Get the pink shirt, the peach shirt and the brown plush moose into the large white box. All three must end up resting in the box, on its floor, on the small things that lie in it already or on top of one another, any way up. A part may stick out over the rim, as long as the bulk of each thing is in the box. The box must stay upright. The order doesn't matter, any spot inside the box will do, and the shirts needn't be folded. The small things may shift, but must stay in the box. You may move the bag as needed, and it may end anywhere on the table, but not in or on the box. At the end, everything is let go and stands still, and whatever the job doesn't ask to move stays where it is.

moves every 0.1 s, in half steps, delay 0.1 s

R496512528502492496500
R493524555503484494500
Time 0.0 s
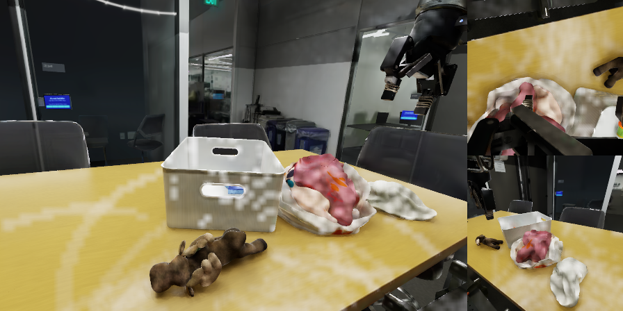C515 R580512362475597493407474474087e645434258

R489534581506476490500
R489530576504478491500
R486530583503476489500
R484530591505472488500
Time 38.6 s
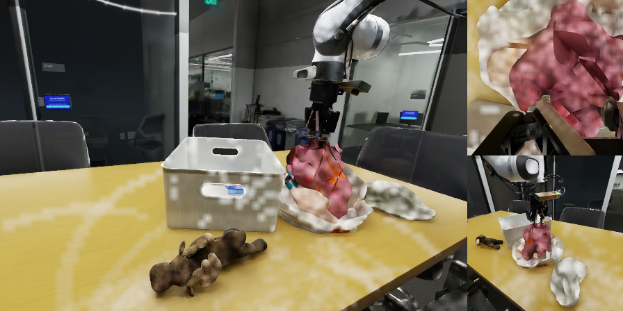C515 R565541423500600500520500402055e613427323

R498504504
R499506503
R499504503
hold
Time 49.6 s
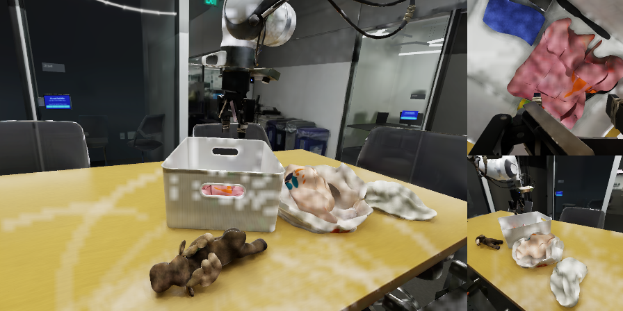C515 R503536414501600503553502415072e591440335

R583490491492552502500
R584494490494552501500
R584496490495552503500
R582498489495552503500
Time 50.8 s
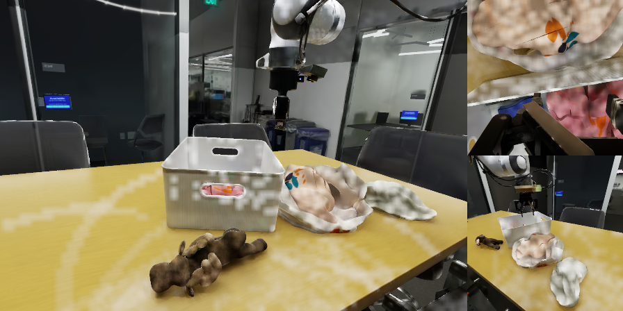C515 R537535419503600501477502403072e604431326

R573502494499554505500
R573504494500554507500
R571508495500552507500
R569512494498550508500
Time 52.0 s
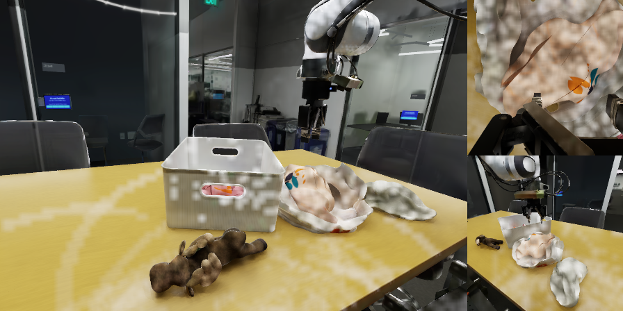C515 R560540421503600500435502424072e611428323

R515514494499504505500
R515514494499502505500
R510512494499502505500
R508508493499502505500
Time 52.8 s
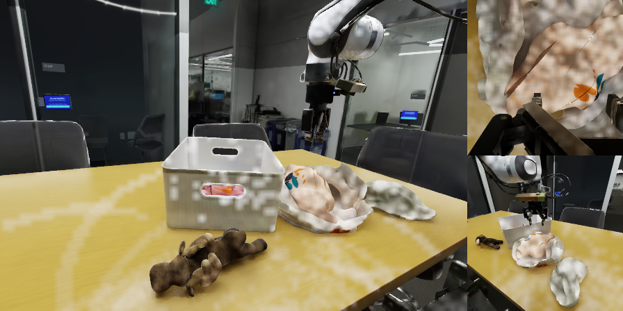C515 R563542421503600500433502425072e612428323

R503502494
R501500495
R500498496
R498498497
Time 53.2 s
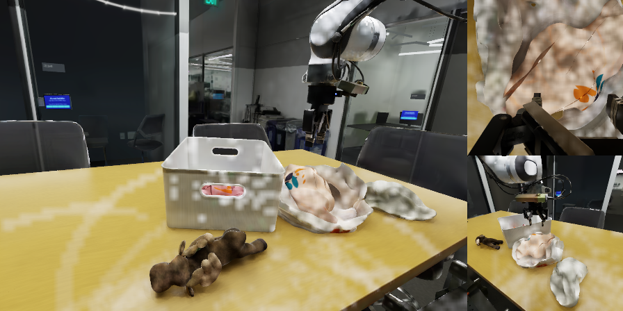C515 R563542421501600500433500426072e612427323

R496498498
hold
hold
hold
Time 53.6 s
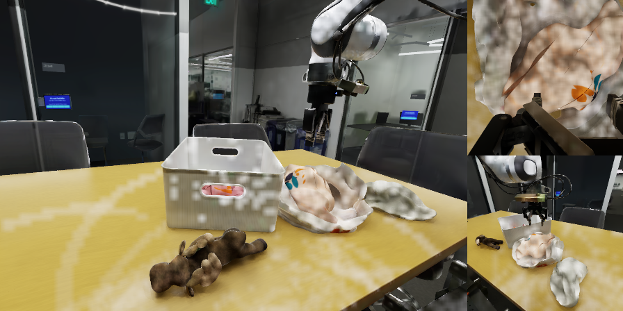C515 R563542420500600500434500425072e612427322

hold
hold
R490530506500492500484
R478556513500482500484
R472568516500480500488
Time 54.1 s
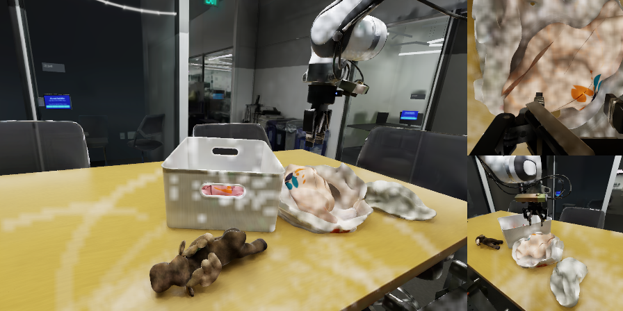C515 R562543420500600500436500423058e612428324

R475578517500480500500
R481576516499482498500
R486566515499484498500
R489556513500490500500
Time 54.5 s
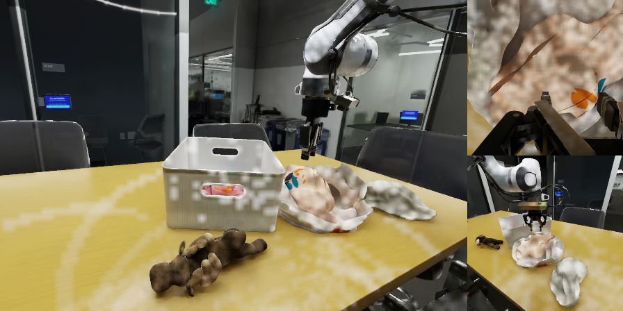C515 R559554421500600500444500417055e609430328

R491546512
R494538510
R495528508
R495526508
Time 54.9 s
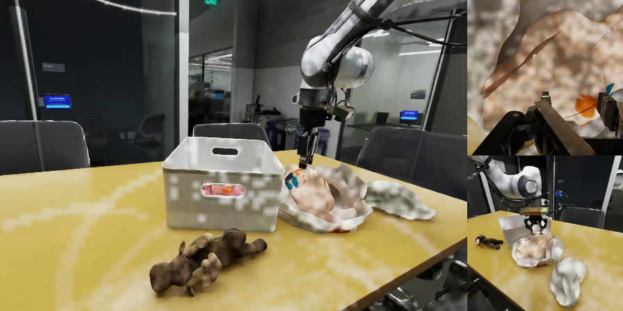C515 R559559422500600500445500416055e607432331

R495524508
R496526505
R496528505
R496526505
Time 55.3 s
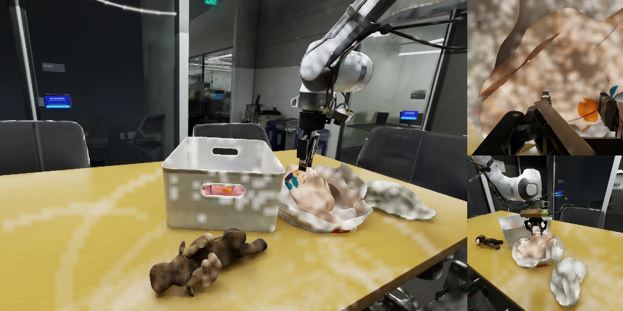C515 R559561422500600500446500416055e606433332

R496522505
R496516505
R497512506
R496510505
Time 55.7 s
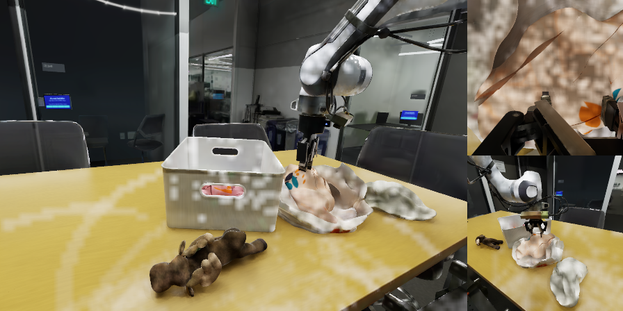C515 R559563422500600500446500416055e606433333

R496508505
R496508505
R496506505
R497504506
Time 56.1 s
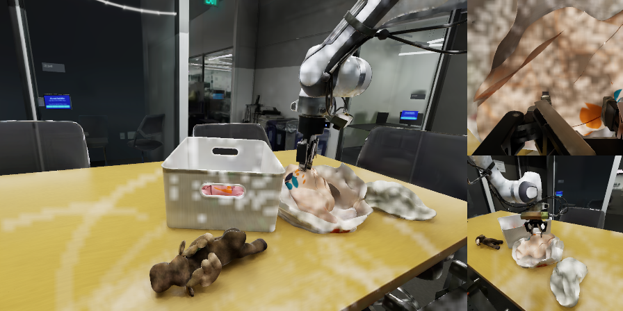C515 R559564422500600500446500416055e605433333

R497500506
R497498506
R498498504
hold
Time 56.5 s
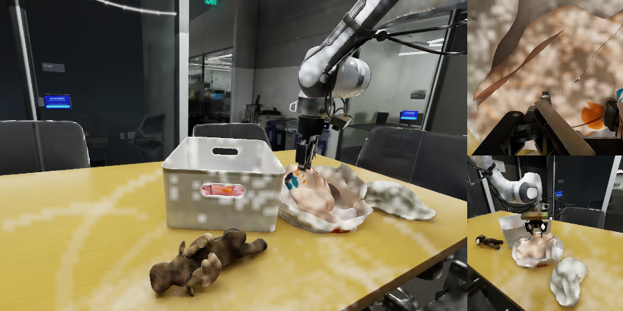C515 R558564423500600501446500416055e605434334

hold
hold
hold
hold
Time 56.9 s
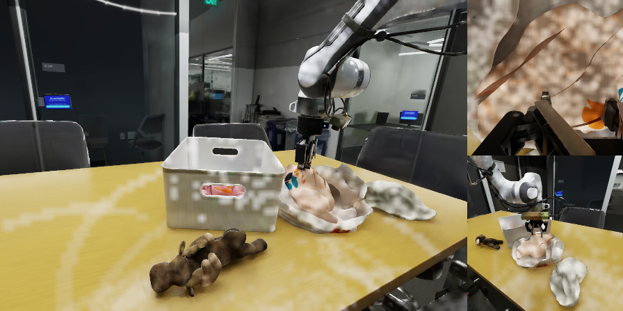C515 R558564423500600501446500416055e605434334

hold
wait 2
R501498497497500499460
R501498497497500499460
R502498499499500498460
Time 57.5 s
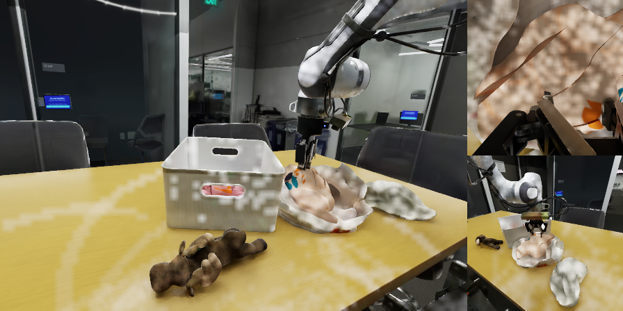C515 R558564423500600500446500416041e605434334

R502500499499500498460
R502500499500500500467
R502500499500500500469
R500500500500500500469
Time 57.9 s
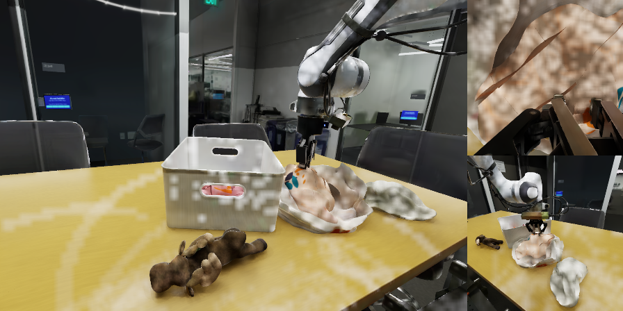C515 R558564423500600500446500416030e605434334

R500500500500500500469
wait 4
R500472500
R500444500
R500404500
R502370499
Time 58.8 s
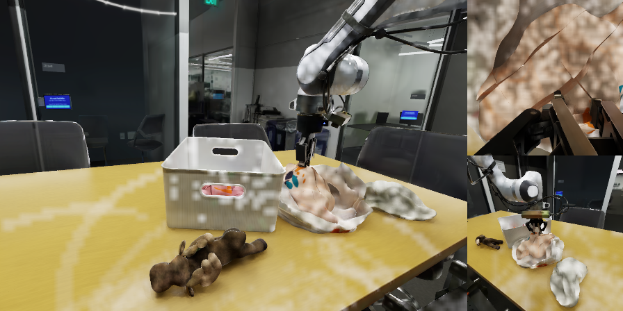C515 R558560423500600499446499416030e606433332

R504348495
R506340494
R507340491
R509346492
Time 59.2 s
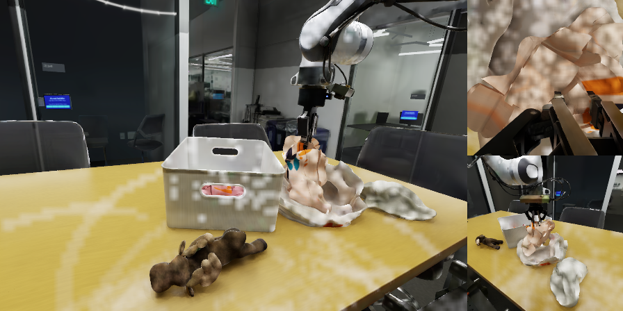C515 R557539424500600499446499416030e610429325

R508350493
R509352495
R508396498
R507438500
